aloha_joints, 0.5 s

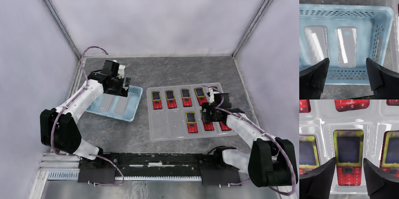R joints 4 69 30 -22 -1 2, 240 -290 34, 49 4 -87, 3 -100 -2, 55. L joints -17 89 71 -43 -2 -3, 341 212 140, 48 -11 -87, -22 -98 0, 80. Camera -111 18 857, 50 3 -87, 1 -100 -3
[-0.303, 1.547, 1.232, -0.743, -0.039, -0.054, 0.89, 0.063, 1.202, 0.517, -0.378, -0.016, 0.038, 0.62]

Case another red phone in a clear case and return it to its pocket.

[-0.295, 1.557, 1.241, -0.755, -0.033, -0.048, 0.90, 0.062, 1.205, 0.510, -0.357, 0.007, 0.036, 0.79]
